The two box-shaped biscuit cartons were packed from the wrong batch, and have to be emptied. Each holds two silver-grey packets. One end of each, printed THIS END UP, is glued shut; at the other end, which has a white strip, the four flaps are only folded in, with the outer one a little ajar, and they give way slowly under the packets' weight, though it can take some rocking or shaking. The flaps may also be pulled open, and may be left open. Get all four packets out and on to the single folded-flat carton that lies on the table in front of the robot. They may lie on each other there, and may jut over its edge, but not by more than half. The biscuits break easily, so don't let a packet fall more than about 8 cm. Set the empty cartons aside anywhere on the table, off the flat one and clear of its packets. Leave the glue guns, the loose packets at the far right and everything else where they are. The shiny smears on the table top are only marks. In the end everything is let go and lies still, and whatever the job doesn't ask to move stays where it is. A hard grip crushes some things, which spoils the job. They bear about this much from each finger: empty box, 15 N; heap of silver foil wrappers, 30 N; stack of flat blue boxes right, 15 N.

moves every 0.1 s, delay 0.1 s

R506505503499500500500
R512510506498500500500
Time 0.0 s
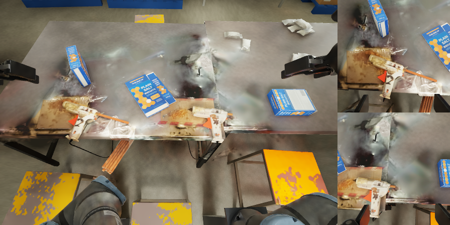C558 R586582332497588548600501504088 L404584326498589546600500505087

R530523514495500500500
R545535521492501500500
R562547529489501499500
R574556534486501499500
R582562537485501499500
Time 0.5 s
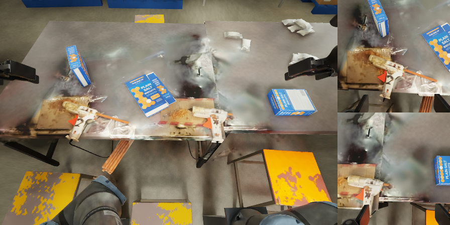C558 R598591338498591541600501503088 L404584326498589546600500505087

R586564539484501500500
R588566539484501500500
R589567540484501500500
R590567540484501500500
R590567540484501500500
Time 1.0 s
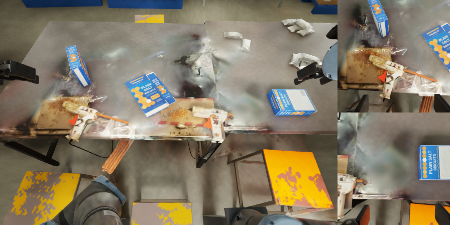C558 R621609348499597526600501502088 L404584326498589546600500505087

R590567540484501500500
R590568540484501499500
R586566538485501499500
R582563537485501499500
R568552530488501499500
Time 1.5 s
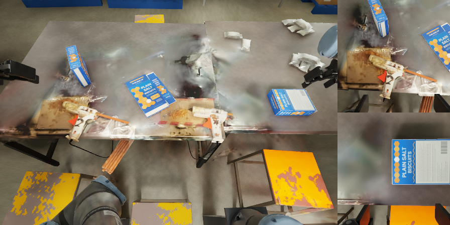C558 R647629360499600510600500501088 L404584326498589546600500505087

R554541524491501500500
R536527515494501500500
R522516509496500500500
R512508505
R506504503
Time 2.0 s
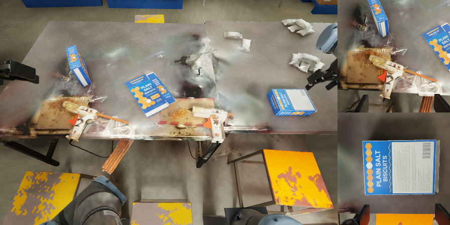C558 R662640367500600500600500500088 L404584326498589546600500505087

R503502502
R502501501
hold
hold
hold
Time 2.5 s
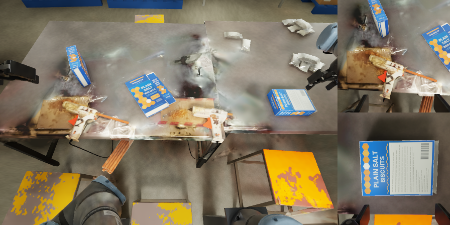C558 R663641368500600499600500500088 L404584326498589546600500505087

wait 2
R498503507
R496507515
R492517536
R487526555
R483536575
R480543589
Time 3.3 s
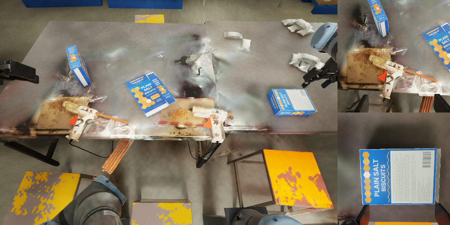C558 R662645376500600499600500500088 L404584326498589546600500505087

R479553589
R479562585
R483570561
R488576539
R492574515
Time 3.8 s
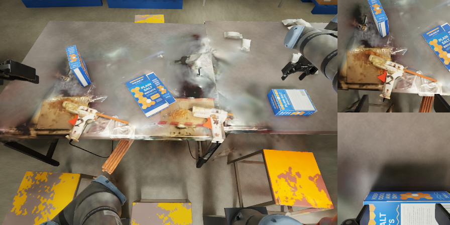C558 R657661398500600499600500500088 L404584326498589546600500505087

R495570498
R497553481500497500500
R498536469500495500500
R500521458500489500500
R503510450500484500500
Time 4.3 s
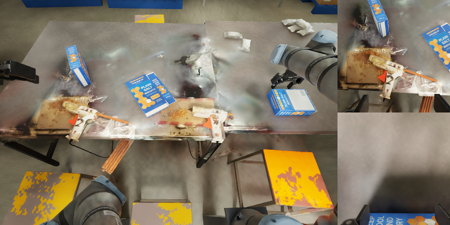C558 R655679398500600499600500502088 L404584326498589546600500505087

R506503445501480500500
R509501443500477500500
R512500442500476500500
R515499442500476500500
R516499446500477500500
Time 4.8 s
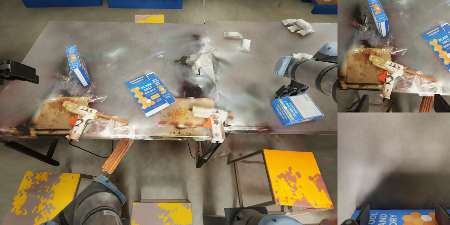C558 R657681382500600500597500522088 L404584326498589546600500505087

R517499449500478500500
R515499459500482500500
R513499466500485500500
R509499477500490500500
R506499486500494500500
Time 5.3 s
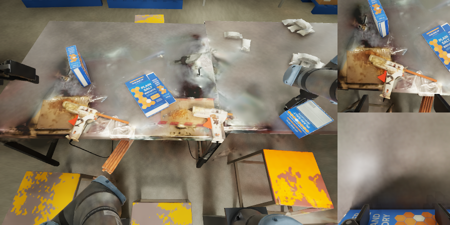C558 R662680367500600499590500543088 L404584326498589546600500505087

R503499492500497500500
R501500496
R500500498
hold
hold
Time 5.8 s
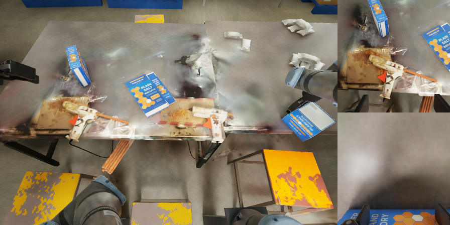C558 R663680365500600500589500546088 L404584326498589546600500505087

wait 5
R499492502502502500500
R499483503503504499500
R498463504507511499500
R497446505511517498500
R501448491518528500500
R506455476524536502500
R511470460530543504500
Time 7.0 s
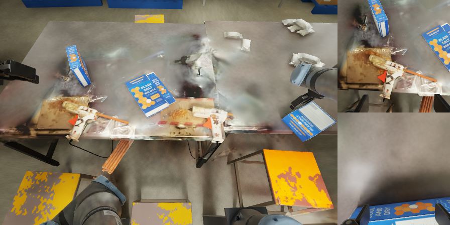C558 R663670366502600508594495533088 L404584326498589546600500505087

R516481448533548505500
R518489440536550506500
R519493436537551507500
R518495435538550509500
R516496436538550510500
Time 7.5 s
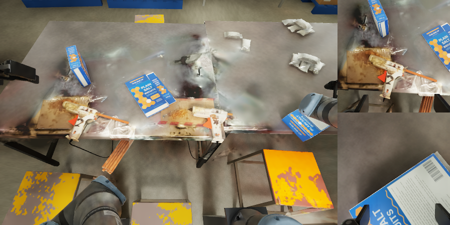C558 R668664351509592539598497483088 L404584326498589546600500505087

R512498440539547514500
R508499444541545517500
R501502451543541522500
R496504456545537525500
R491506462546533527500
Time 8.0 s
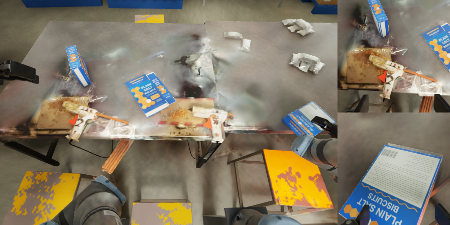C558 R672664333525569568574532441088 L404584326498589546600500505087

R488507466547530528500
R486507468547528529500
R485508469548527529500
R482511470549526530500
R479515471550526531500
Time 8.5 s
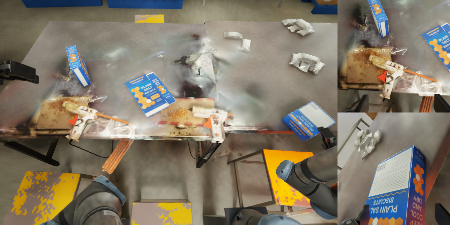C558 R669666325532542585544572447088 L404584326498589546600500505087

R473524477549522531500
R468532483548519530500
R468532488541514525500
R471530492533510520500
R479521494522506514500
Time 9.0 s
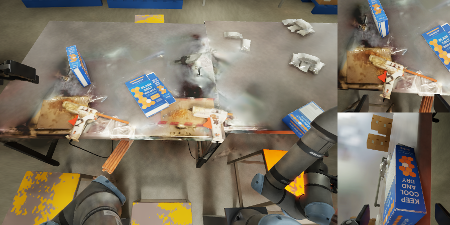C558 R662673320545511589510598483088 L404584326498589546600500505087

R487514496514503509500
R493508498507501505500
R497505499504500502500
R498503500
R499502500
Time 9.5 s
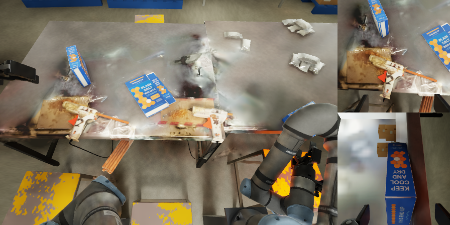C558 R658677318547502588500600498088 L404584326498589546600500505087

hold
hold
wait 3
R504498506
R509497513
R515495523
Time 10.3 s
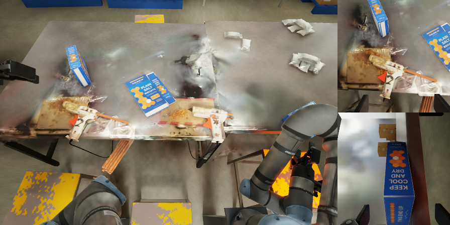C558 R658677319547501588500600498088 L404584326498589546600500505087

R520495532
R522496537
R523497540
R520498536
R518498532
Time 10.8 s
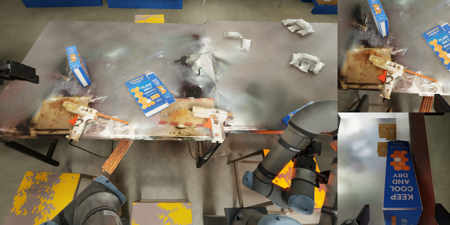C558 R664676329547501588500600498088 L404584326498589546600500505087

R513498523500500500462
R508497515500500500462
R505497508500500500462
R503498504
R502498502500500500469
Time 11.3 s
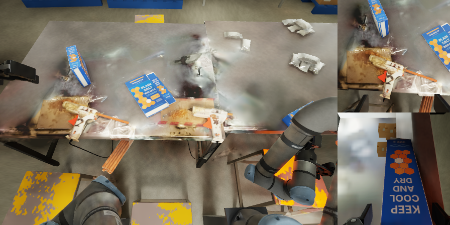C558 R667676335547502588500600498073 L404584326498589546600500505087

R501499500500500500485
R501499500
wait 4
R500491500498500499500
R500481500496500498500
R489461507487502493500
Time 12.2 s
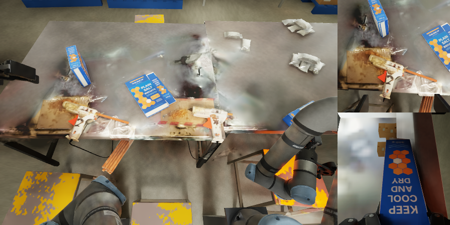C558 R667675335547502588501600498051 L404584326498589546600500505087

R479444514479503488500
R459434528470506482500
R442431539464508477500
R427431545463508473500
R417431547464506469500
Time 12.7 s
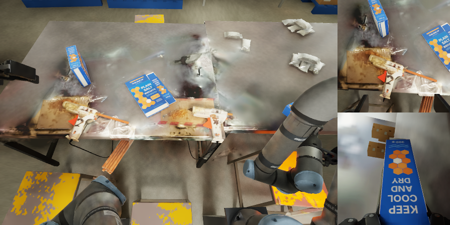C558 R660659342552515584512596475051 L404584326498589546600500505087

R408432543473500466500
R402433540481494464500
R396435535493485463500
R392438531502477463500
R388440527510470463500
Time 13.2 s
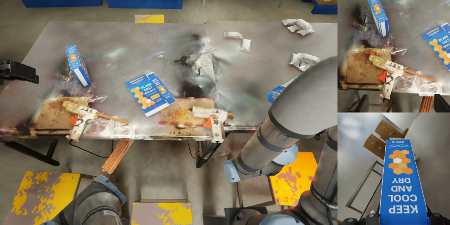C558 R629637357555515582548575454051 L404584326498589546600500505087

R386442525515465463500
R384446523517463465500
R382448521517462467500
R379463519512464481500
R377477517505466494500
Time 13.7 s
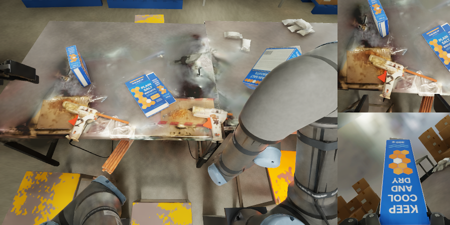C558 R599622364525489596580558485051 L404584326498589546600500505087

R374493516497468509500
R373505515489470520500
R372513515484472527500
R372518514481473531500
R372520513479474532500
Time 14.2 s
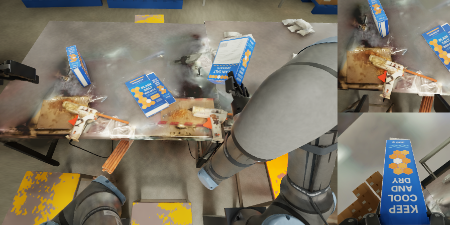C558 R561619370493492599576565510051 L404584326498589546600500505087

R372521513478474533500
R372522513478474533500
R372522513478474533500
R372521512478474534500
R372522512478474533500
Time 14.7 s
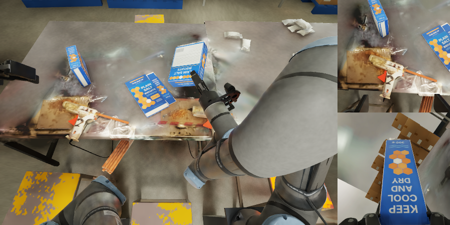C558 R523625374466507594546588510051 L404584326498589546600500505087

R376521512478474532500
R380521511479475531500
R401517509482479526500
R421514507486483521500
R448510504490489513500
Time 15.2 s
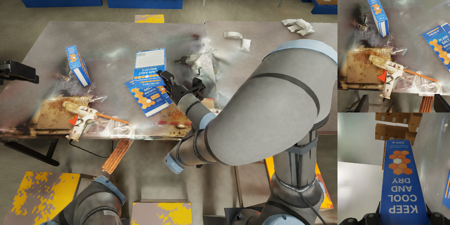C558 R488631378441510580513599498051 L404584326498589546600500505087

R468507502494493508500
R482505501496497504500
R491504500498498502500
R495503500
R497503500
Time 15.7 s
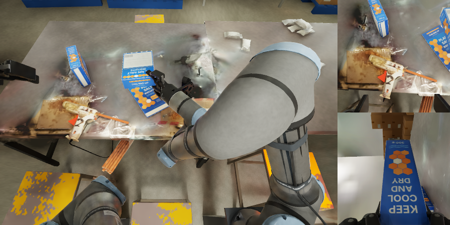C558 R478633379434509575505600492051 L404584326498589546600500505087

R498502500
hold
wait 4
R501497500496501502500
R501495500492501504500
R500493502482503508500
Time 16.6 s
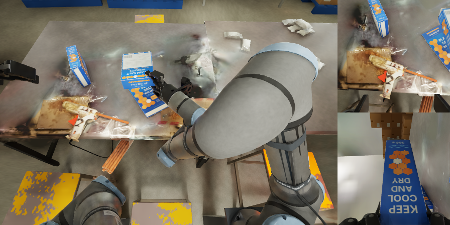C558 R477633379434510574504599491051 L404584326498589546600500505087

R499492503473504512500
R498497508463506513500
R498502512457507513500
R498507518453509513500
R498510522452510513500
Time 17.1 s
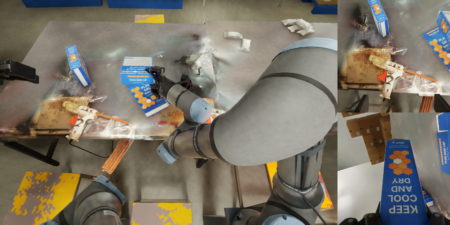C558 R476633381435525572493592462051 L404584326498589546600500505087

R497508530451507507500
R497505537450503502500
R497500537457498497500
R498495535463494494500
R500492532469492493500
